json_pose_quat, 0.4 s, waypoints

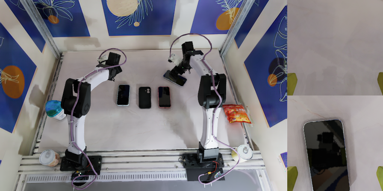R 526 -228 71, 36 21 -91, 73 -67 13, 92. L 530 202 79, 62 27 -74, 49 -87 9, 92. Camera -168 -15 952, 51 0 -86, -2 -100 -1
{"right": {"position": [0.526, -0.228, 0.071], "rotation": [0.021, -0.890, -0.404, -0.210], "gripper": 0.092}, "left": {"position": [0.530, 0.202, 0.079], "rotation": [0.050, -0.896, -0.254, -0.359], "gripper": 0.092}}

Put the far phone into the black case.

{"right": {"position": [0.519, -0.225, 0.060], "rotation": [0.063, -0.872, -0.450, -0.183], "gripper": 0.093}, "left": {"position": [0.530, 0.201, 0.079], "rotation": [0.049, -0.897, -0.254, -0.359], "gripper": 0.093}}
